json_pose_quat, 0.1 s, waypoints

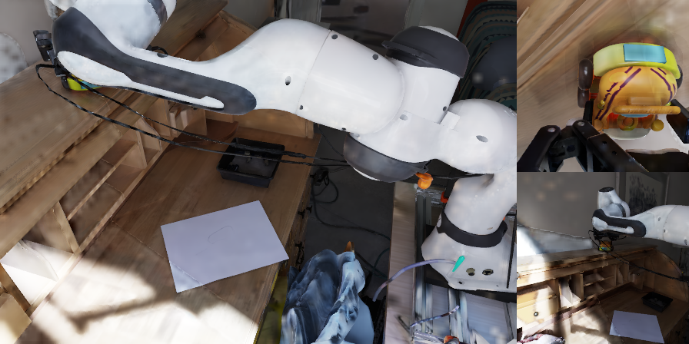R 792 129 471, 48 -43 -76, 69 72 3, 67. Camera 266 716 803, 22 -73 -65, -96 -29 0
{"arm": {"position": [0.792, 0.129, 0.471], "rotation": [0.326, 0.356, 0.868, -0.116], "gripper": 0.067}}

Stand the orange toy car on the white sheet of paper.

{"arm": {"position": [0.783, 0.135, 0.490], "rotation": [0.326, 0.364, 0.865, -0.116], "gripper": 0.027}}
